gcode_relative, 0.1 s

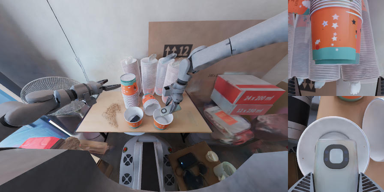R 297 -161 210, -1 12 -99, 98 17 1, 69. L 383 258 392, 84 -48 -26, 50 87 1, 119. Base. Camera -110 22 708, 74 2 -67, 1 -100 -1

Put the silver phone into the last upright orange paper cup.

T1 G91 G1 X4.0 Y2.7 Z-7.2 A-0.7 B-0.6 C0.2 S58.7
T2 G91 G1 X0.0 Y0.0 Z0.0 A0.0 B0.0 C0.0 S120.0
